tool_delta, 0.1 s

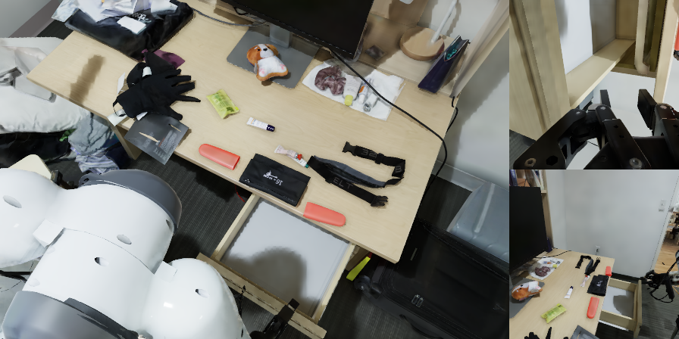R 87 960 110, 57 46 68, 28 -89 36, 33. Camera 931, 0 89 45, 100 0 0

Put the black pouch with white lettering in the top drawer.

R540538502521492509501
